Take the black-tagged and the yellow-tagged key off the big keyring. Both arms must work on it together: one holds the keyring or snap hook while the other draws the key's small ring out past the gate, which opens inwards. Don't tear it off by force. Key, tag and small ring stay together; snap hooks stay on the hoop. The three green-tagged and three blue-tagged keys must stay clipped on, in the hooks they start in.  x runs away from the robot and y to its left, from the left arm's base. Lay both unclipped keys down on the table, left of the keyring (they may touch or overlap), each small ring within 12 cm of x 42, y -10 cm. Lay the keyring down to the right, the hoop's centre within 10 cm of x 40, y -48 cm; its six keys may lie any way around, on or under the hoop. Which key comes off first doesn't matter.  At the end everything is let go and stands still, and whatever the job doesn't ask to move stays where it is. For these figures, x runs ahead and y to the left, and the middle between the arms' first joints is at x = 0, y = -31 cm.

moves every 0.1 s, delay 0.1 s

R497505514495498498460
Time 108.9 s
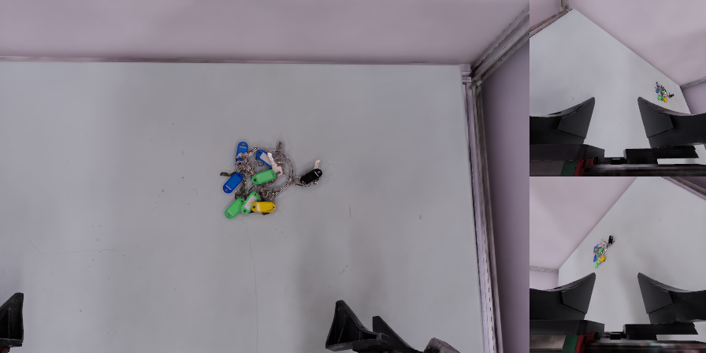C578 R543715239514537592574557465085 L393720245499519598584446512086

R495511527490497496460
R493512538488495494460
R492499546491494493474
R493484552497494492480
R494478553499494492491
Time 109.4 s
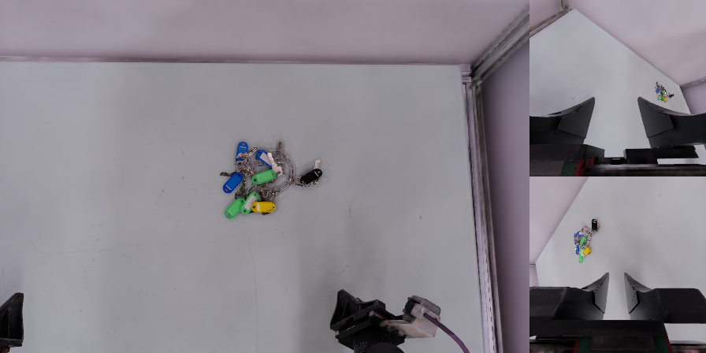C578 R541728245512558580577546456031 L393720245499519598584446512086

R494484554497494491500
R495491552495495491500
R495494549493495491500
R495498546491495491500
R495500545489495491500
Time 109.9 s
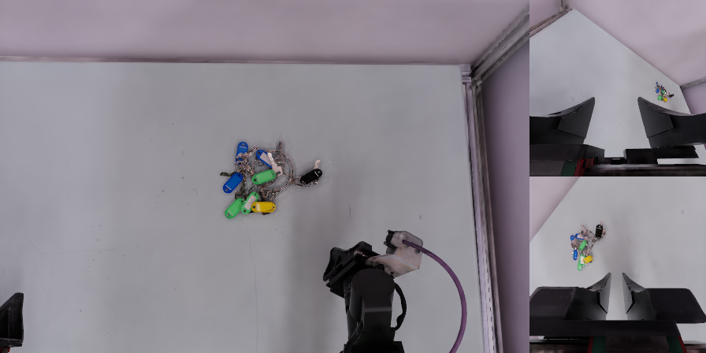C578 R538729263509567574583536458022 L393720245499519598584446512086

R496501542489495491500
R496504541488494490500
R496506539486494490500
R496506538486494490500
R495507538485494490500
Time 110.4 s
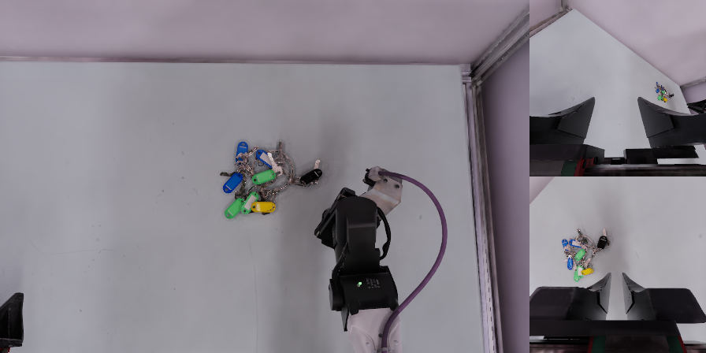C578 R535734283509578562589521460022 L393720245499519598584446512086

R496508534485494490500
R497507531485495490500
R499504518488496491500
R500503512489497492500
R501501508490497493500
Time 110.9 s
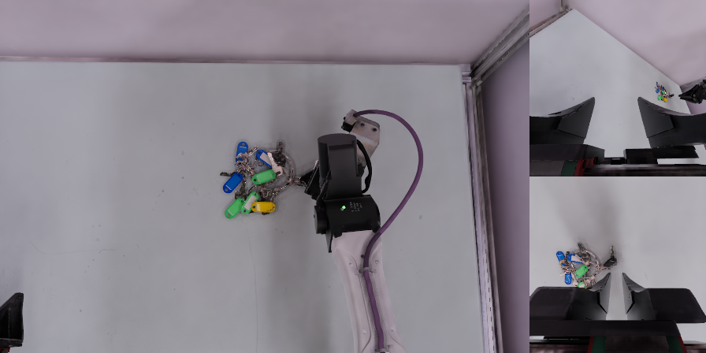C578 R532739298511586549593508464022 L393720245499519598584446512086

R501498513492497493500
R501499512493497494500
R501499507493498494500
R500498505494498494500
R501496504495498494500
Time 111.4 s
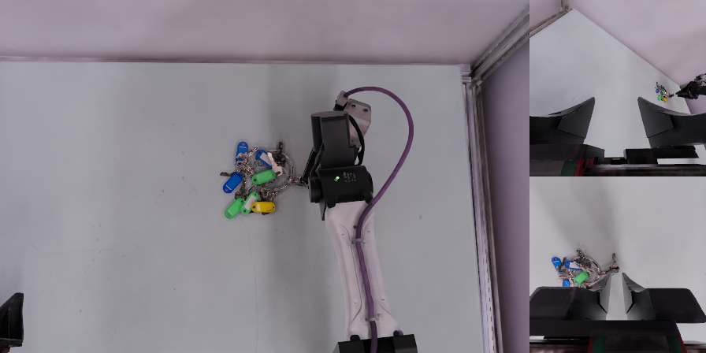C578 R532742303513590542594503466022 L393720245499519598584446512086

R501496504495498495500
R501496504496498495500
R502496504496499495500
R502495500497499495500
R502494498498500496500
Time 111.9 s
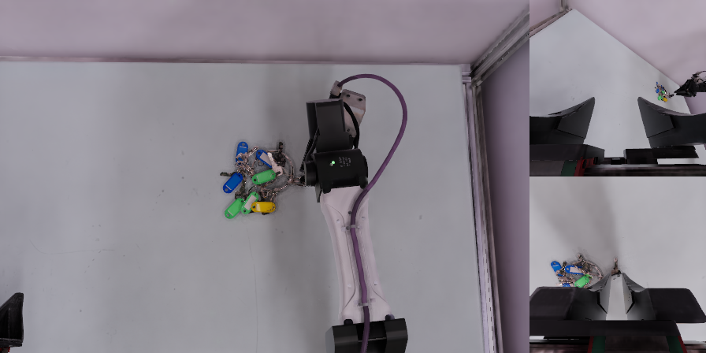C578 R531743307514591538595499468022 L393720245499519598584446512086

R502493496498500496500
R502492498500500497500
R502491500500500497500
R502492500501500497500
R501492500
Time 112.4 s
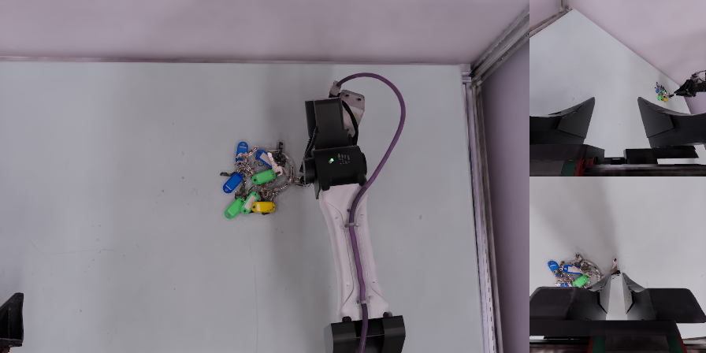C578 R531743306515592536595497468022 L393720245499519598584446512086

R501495500
R501495500
R501496500
R501496501
R500496501
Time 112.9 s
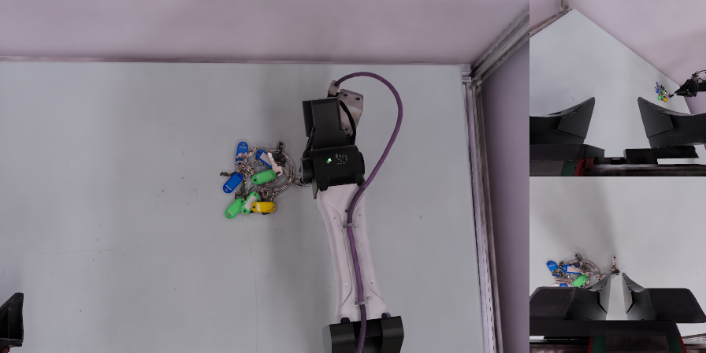C578 R531742306517592536595495468022 L393720245499519598584446512086

R500496501
R500496501
R500496501
R500496501
R500496501
R500496501
R500504506
R501511511501501500500
R501512511
R501524510
R502535505495502500500
R502538505494503500500
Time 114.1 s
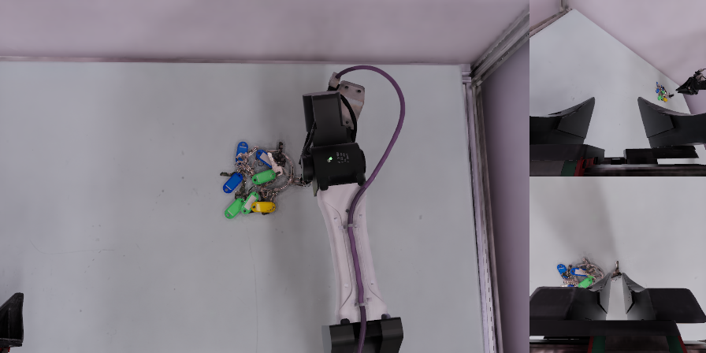C578 R531740310517590541595497468022 L393720245499519598584446512086

R502535502495502500500
R502531498495502500500
R502528496496502500500
R502526497496502500500
R501526497497502500500
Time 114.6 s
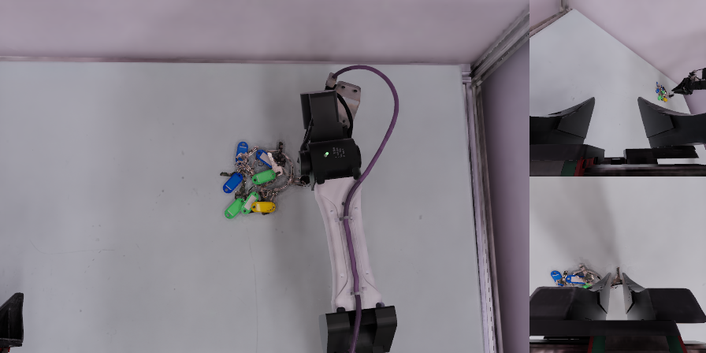C578 R531745311517591539595496468022 L393720245499519598584446512086

R501524497
R501526496498502500500
R501519497
R501506502
R500500500500500500500
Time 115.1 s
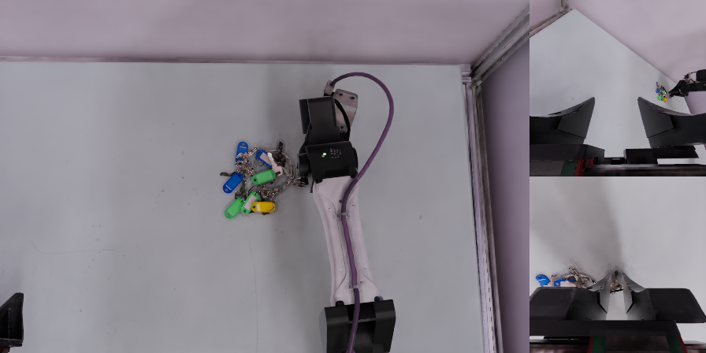C578 R531752309518592535595494468022 L393720245499519598584446512086

R500500500
R501501499
R502500499
R501500499
hold
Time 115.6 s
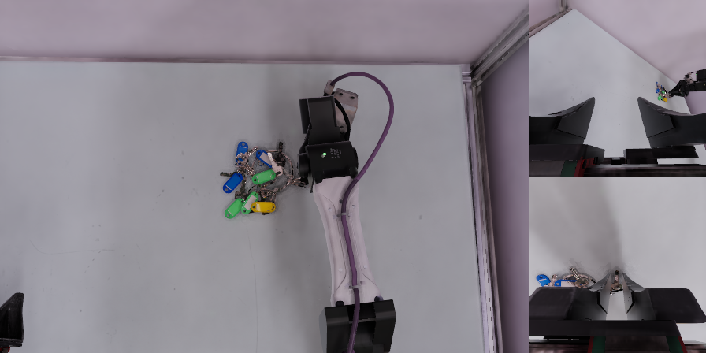C578 R531752309517592535595494468022 L393720245499519598584446512086

hold
R501502500500500500478
R501503500500500500478
R501503500500500500487
R501503500500500500494
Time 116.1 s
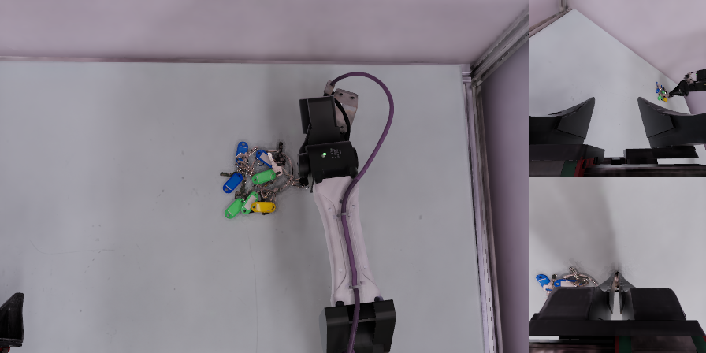C578 R531752309518592535595494468006 L393720245499519598584446512086

R501503500500500500494
R500503500500500500494
R500504500
R500503500
R500503500
R501503499
R500504498
R500503498
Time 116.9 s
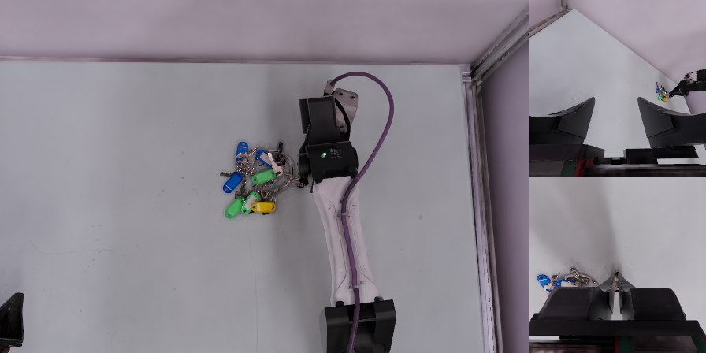C578 R531752310517592536595494468006 L393720245499519598584446512086

R500503499
R501503499
R500503499
R500503499
R500503499
R500504498
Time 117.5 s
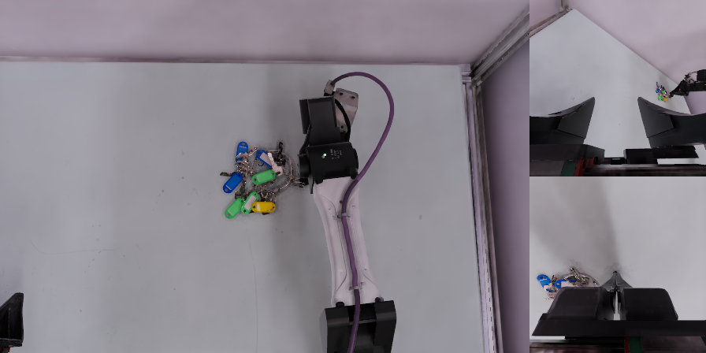C578 R531751310518591536595494468000 L393720245499519598584446512086

R500504498
R499504498499500500519
R499504498499500500519
R499504499499500500517
R500504499
R500504499
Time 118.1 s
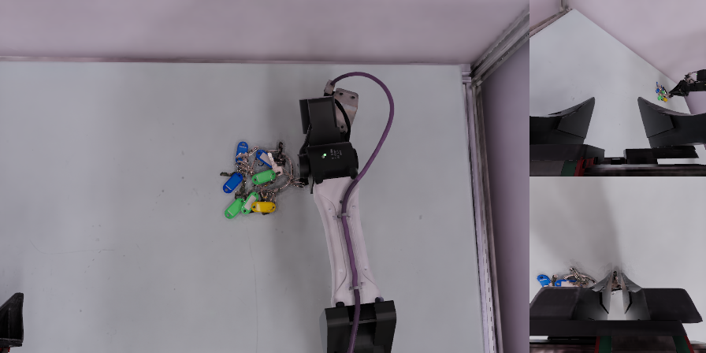C578 R531751310518591536595494468018 L393720245499519598584446512086

R500503499
R500503499
R500505498
R500506498
R500505498
R500505498
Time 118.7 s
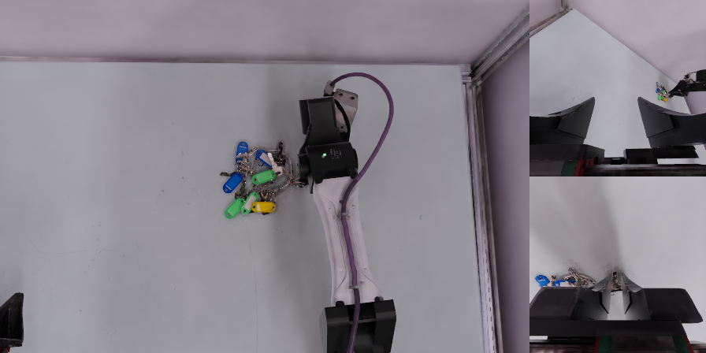C578 R531752309518592536595494468018 L393720245499519598584446512086

R500505498
R500505498
R500505498
R500505498
R500505498
R500505499
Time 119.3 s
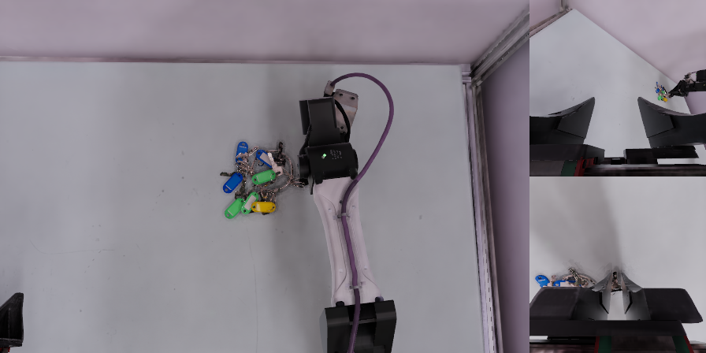C578 R531752309518591536595494468018 L393720245499519598584446512086

R500505498
R500505498
R500505498
R500505498
R500505498
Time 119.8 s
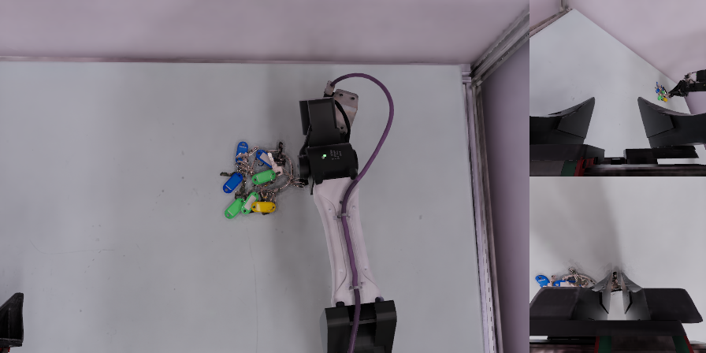C578 R531752309518591536595494468018 L393720245499519598584446512086

R500505498499500500481
R500505498499500500481
R501505498498500500489
R500505497498500501494
R500505497498500501494
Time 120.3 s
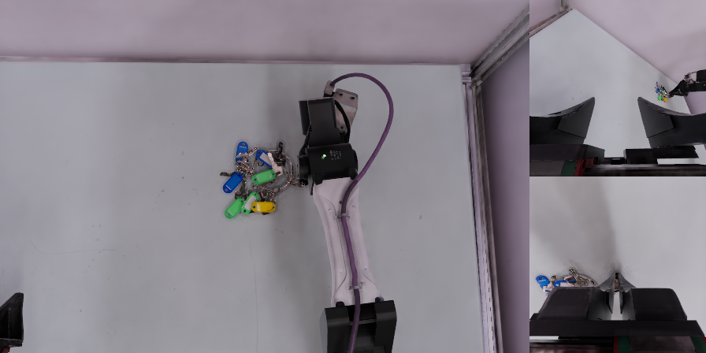C578 R531752310518591537595494468007 L393720245499519598584446512086

R499505497498500500494
R499505497
R499505497
R500505498
R500505498
R500504498
R500504498
R500504498
R500504498
R500504498
R500504498
R500504498
R500504498
R500504498
R497495496 L511497501503507502460
R494486495 L522494501505513503460
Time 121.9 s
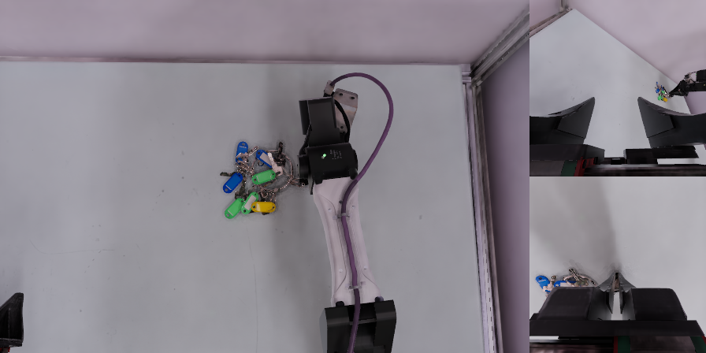C578 R531752310518591537595494468007 L393720245499519598584446512080

R489474492499498507494 L532492502508519505460
R485462490500496513494 L537489502510523506470
R478450488502494518494 L538487503512525507474
R474438486504493522494 L537484503513525508487
R477437491506494518494 L530483502512520507500
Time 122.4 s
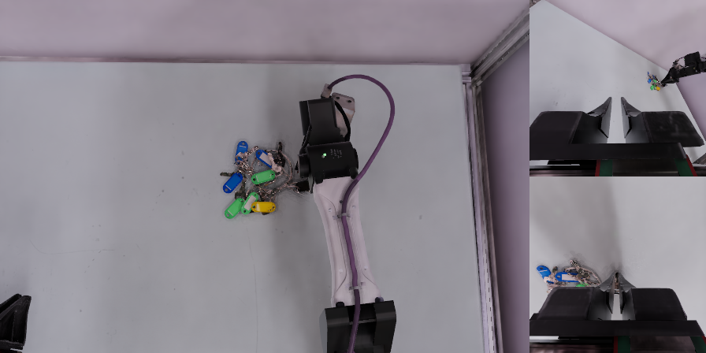C578 R527752305509595530596500471007 L402720245517516597586449493017

R478425495510495518494 L529482501513519506500
R486430503513498513494 L519483500511513505500
R483426500513497514494 L522483501512515505500
R485429499513498513494 L521485501511514505500
R479427495512497515494 L525486501511516505500
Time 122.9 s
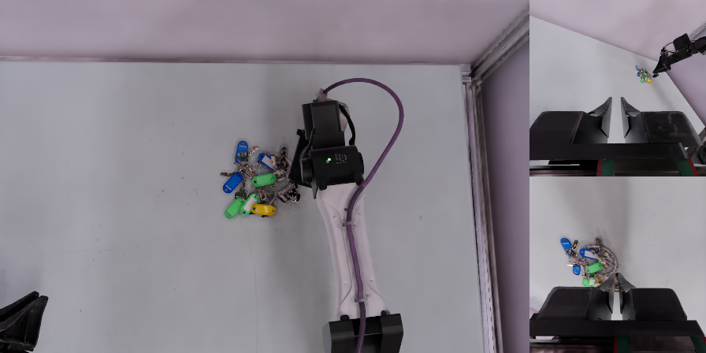C578 R520744300491596528596516476007 L410718245534509594585454474017

R475424490512497517494 L527485501511517505500
R480431494512498514494 L520482501511514504500
R478431493513498514494 L519480501512513504500
R474431492513497514494 L520476503514514504500
R468430486513496516494 L525476503514516505500
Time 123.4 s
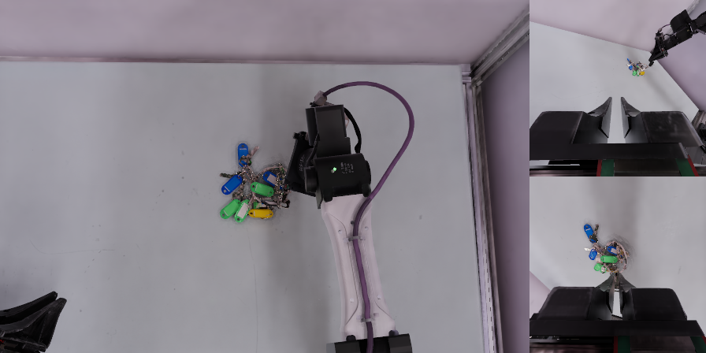C578 R514735295478594527593528477007 L417719244547508588581457460017

R473434493514497514494 L520477504513513504500
R469432492515496515494 L521474505514514504500
R465431491515496516494 L521471505515514504500
R461431485515496518494 L525471506516517504500
R468436489514496515494 L520474505514513503500
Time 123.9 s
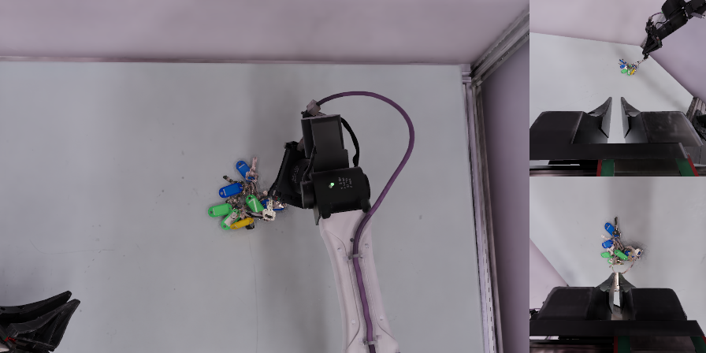C578 R508728290468591527590538479007 L423719244558506581576461448017

R466433488515496517494 L520476504513514503500
R465433488516496518494 L521476503514515503500
R461435481515496520494 L526474504515517504500
R467438486515496517494 L520478504513513503500
R466436488516496517494 L520479503513513503500
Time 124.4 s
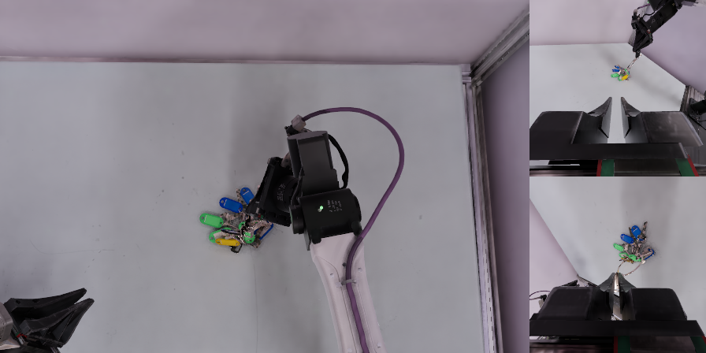C578 R498722282455586525585550481007 L430716244570503571568467434017

R464436486516495519494 L521479503514514503500
R461438479515495521494 L526478504514517504500
R460438477515495522494 L526479503514518504500
R457436477516494524494 L528478502515519504500
R458435478517494526494 L528480501514520504500
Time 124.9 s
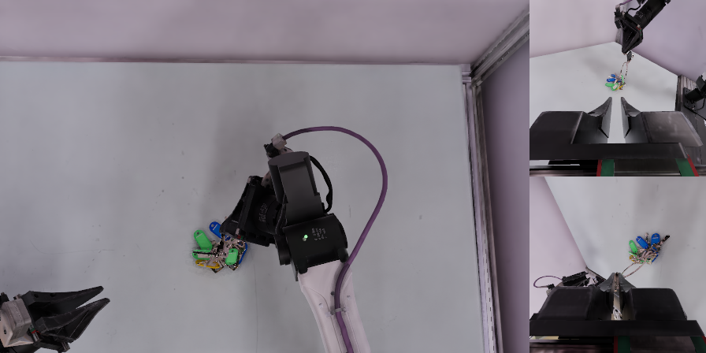C578 R486716272442578524577562484007 L438713244582500558556475421017

R463438482517494524494 L526483501513517504500
R466439484517494524494 L524483500513517504500
R469439487517495524494 L522486500512516504500
R472441487517495523494 L521488500510516504500
R476442488516495521494 L518491501508513503500
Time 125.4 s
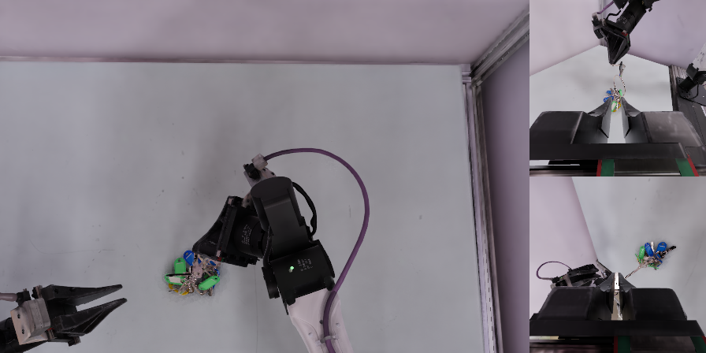C578 R476714265429566524565575487007 L447709245591498541540487409017

R478442491517495520494 L516494499506512503500
R481443492517495519494 L515495499506511503500
R484445491516495518494 L514494500505510503500
R485445491516495518494 L513494501505510503500
R486445491516494517494 L512494501505509503500
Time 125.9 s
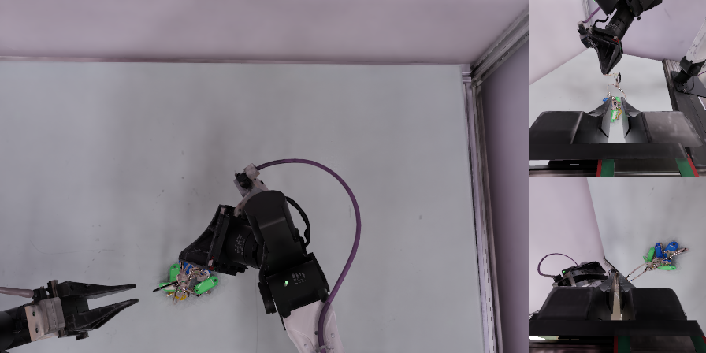C578 R471713262422557524556582488007 L452708244596498529529493405017

R486445490516494517494 L512495501504509503500
R487445491516494516494 L511497500504508502500
R489446491516495514494 L508497500503506502500
R491446493516496512494 L505498501502504501500
R493447494516496511494 L503497501502503501500
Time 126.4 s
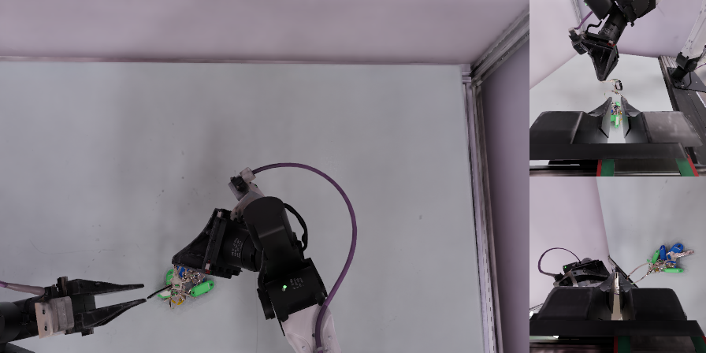C578 R468712261417551523550586489007 L455707244597499523523496403017

R494448494515496510494 L503495502502503500500
R495449493515496510494 L503495502502503500500
R495450493515496510494 L503495502502503500500
R496453494514497509494 L502496502
R497462496512497507494
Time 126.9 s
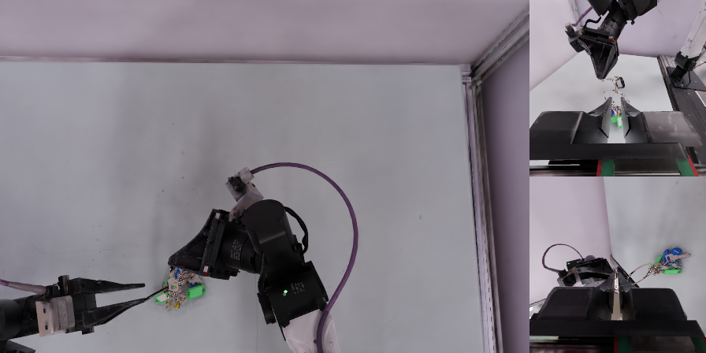C578 R467707260415547524547588494007 L455706245598499521521497402017

R498476498508498504494
R499490501504500502494
R500499503
R500501503
R501502502
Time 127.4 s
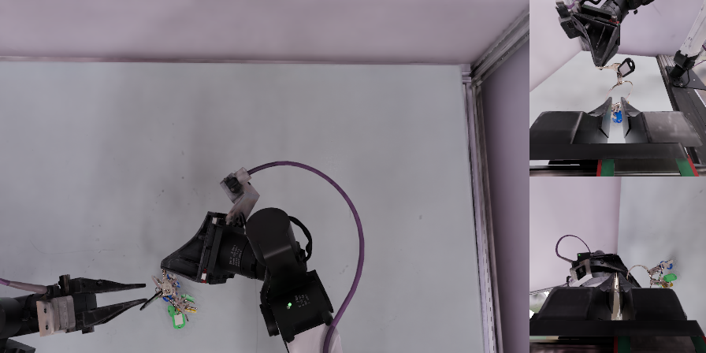C578 R466699259412539526541591504007 L455706244598499519519498402017

R501503502
R501503502
R501503502
R501503502
R501502502
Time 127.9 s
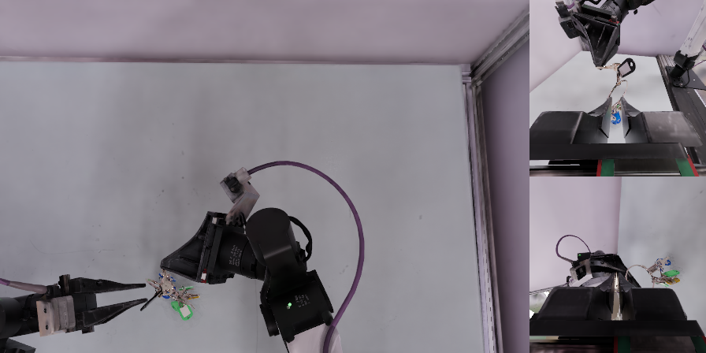C578 R466699259412539526541591504007 L455706244598499519519498402017

R501502501
R501502501
R500502501
hold
hold
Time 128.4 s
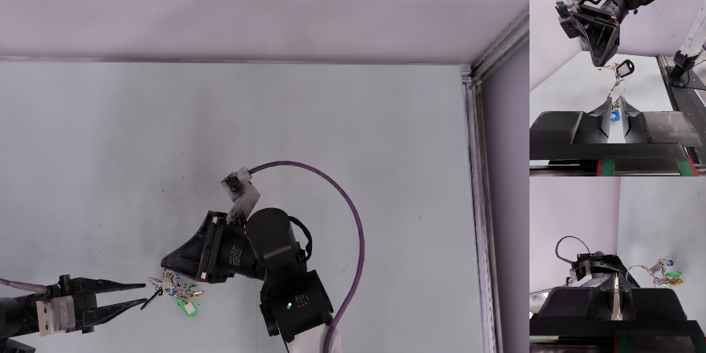C578 R466699260412540527542591504007 L455706244598499519519498402017

hold
hold
hold
hold
hold
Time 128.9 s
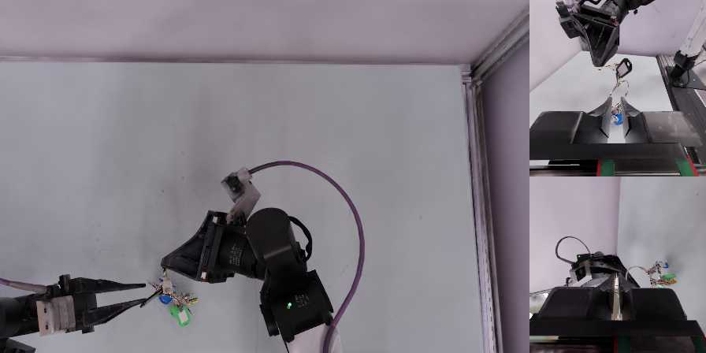C578 R466699260412540527542591503007 L455706244598499519519498402017

hold
hold
hold
hold
hold
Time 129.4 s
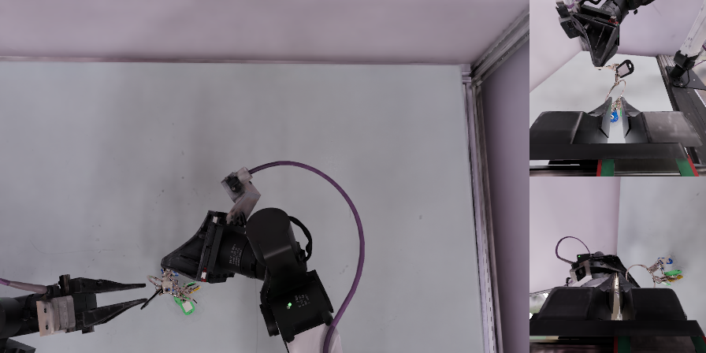C578 R466699260412540527542591503007 L455706244598499519519498402017

hold
hold
hold
hold
hold
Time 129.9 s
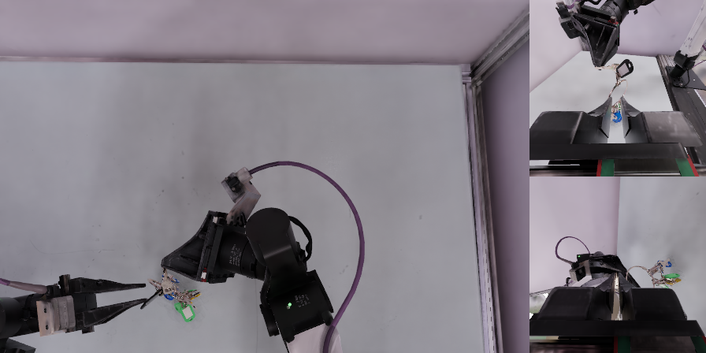C578 R466699260412540527542591503007 L455706244598499519519498402017

hold
hold
hold
hold
hold
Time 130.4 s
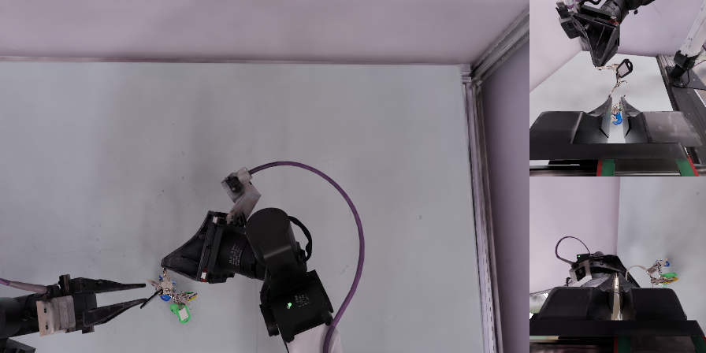C578 R466699260412540527542591503007 L455706244598499519519498402017

hold
hold
hold
hold
hold
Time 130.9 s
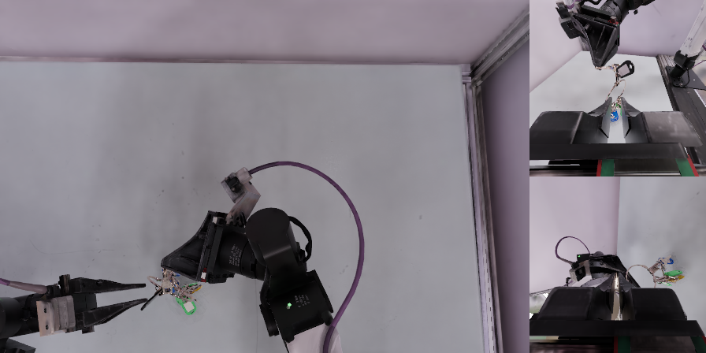C578 R466699260412540527542591503007 L455706244598499519519498402017

hold
hold
hold
hold
hold
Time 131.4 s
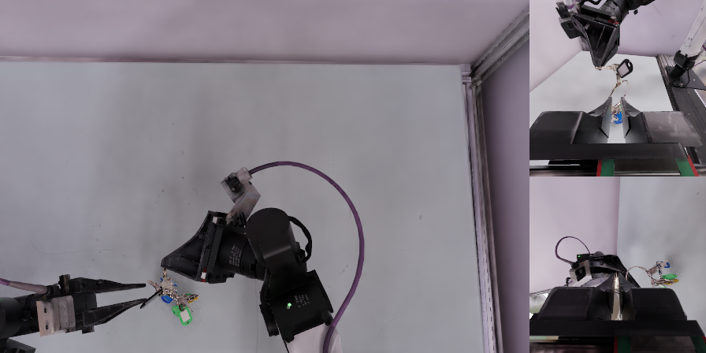C578 R466699260412540527542591503007 L455706244598499519519498402017

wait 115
R498499499502494502494
R496498498503488504494
R494496498504483505494
R493495497506480506494
R494494494506479507494
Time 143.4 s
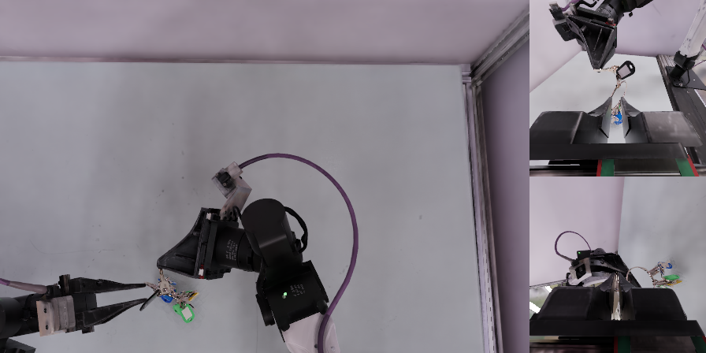C578 R464699260409537519539592508007 L455706244598499519519498402017

R496494492506478507494
R497495492505478507494
R498496492505477507494
R501496490510483507494
R504496488515488507494
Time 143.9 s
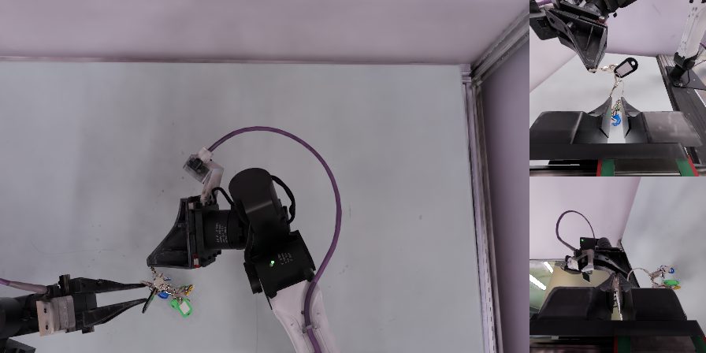C578 R460697260404528499527593525007 L455706244598499519519498402017

R506495487519493507494
R507494487522495507494
R507489487525497508494
R506482487528497509494
R506480488530497509494
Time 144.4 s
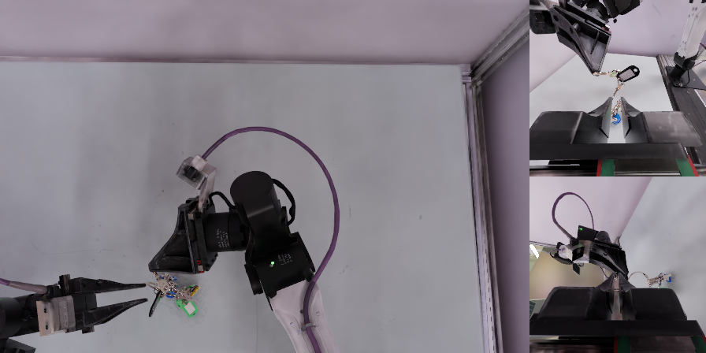C578 R460698259403523497519588544007 L455706244598499519519498402017

R505482489530497509494
R505486489529498509494
R504488489529498509494
R504488490529499508494
R504486491530499509494
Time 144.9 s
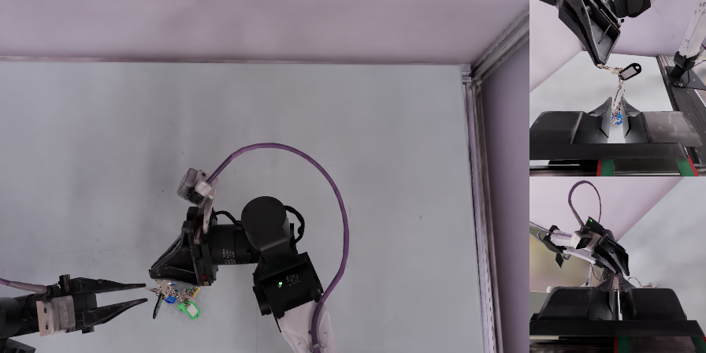C578 R461693256401514500510572569007 L455706244598499519519498402017

R504485491530500509494
R504485491530500509494
R504488493523500506494
R504490495516501504494
R503493497510501502494
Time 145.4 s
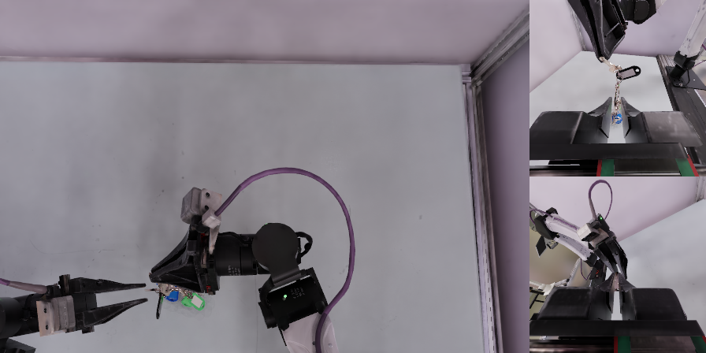C578 R462690255400505501503551586007 L455706244598499519519498402017

R503496497506502501494
R503498497504502501494
R503498497503502501494
R503498498503502501494
R502498499
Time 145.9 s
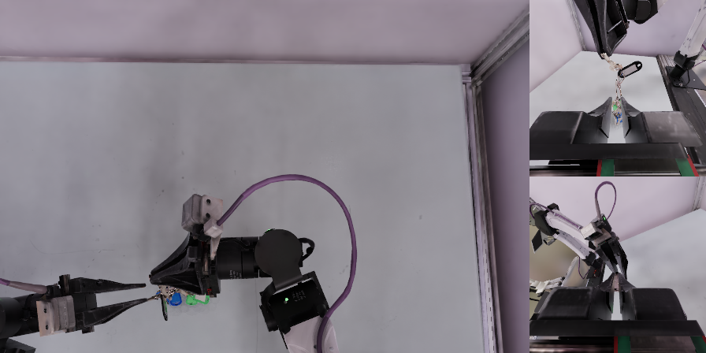C578 R462689254400503501502546589007 L455706244598499520519498402017

hold
hold
R499502502
R499502502
R500502502
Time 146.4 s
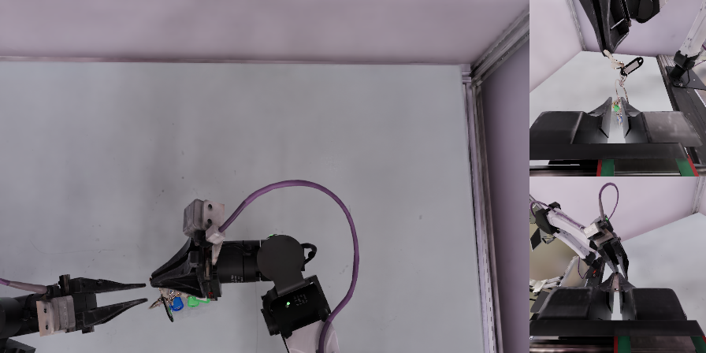C578 R462688253400502501502544590007 L455706244598499519519498402017

R500502502
R500502502
R499502501
R500502501
R500502500
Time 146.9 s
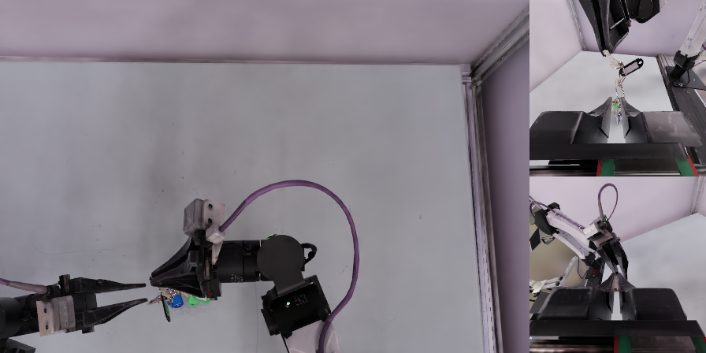C578 R462688254400502501502544590007 L455706244598499519519498402017

hold
hold
hold
hold
hold
